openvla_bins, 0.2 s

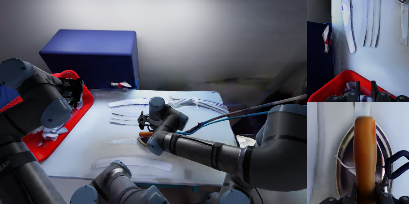R 15 201 918, 0 63 78, -1 -78 63, 28. L -344 -17 669, 0 18 98, -2 98 -18, 20. Camera 953, 1 -62 -78

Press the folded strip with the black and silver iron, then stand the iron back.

127 130 129 128 128 128 0 128 128 128 128 128 128 57
